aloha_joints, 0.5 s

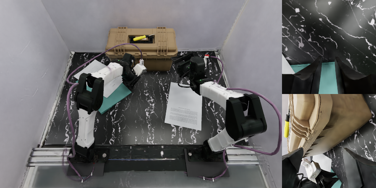R joints 14 92 53 19 2 70, 467 -169 189, 93 18 -33, -23 -42 -88, 71. L joints -23 126 97 -42 13 29, 422 95 31, 22 -34 -92, -81 -58 2, 22. Camera -121 24 846, 51 1 -86, -1 -100 -2
[-0.398, 2.207, 1.700, -0.732, 0.226, 0.505, 0.24, 0.248, 1.613, 0.932, 0.337, 0.041, 1.220, 0.77]

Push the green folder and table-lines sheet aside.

[-0.392, 2.181, 1.591, -0.672, 0.222, 0.516, 0.24, 0.248, 1.613, 0.932, 0.337, 0.041, 1.220, 0.78]
